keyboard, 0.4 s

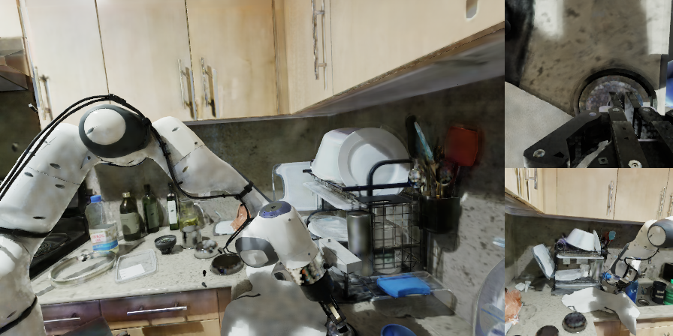R 180 468 532, 42 90 7, 17 0 -99, 11. Camera 499, -1 13 99, 100 7 0

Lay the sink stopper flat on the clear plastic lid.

> d6 r41 w8 q2 x11
